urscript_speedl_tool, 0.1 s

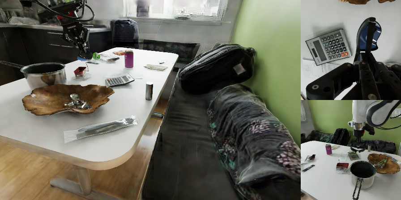R -305 147 710, 29 96 2, -96 29 -4, 7. Camera 331, 3 49 87, 100 -6 0

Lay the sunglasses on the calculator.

speedl(in_tool([-0.032, -0.084, 0.069, -0.03, -0.01, 0.01]), a=5)
rq_move(255)
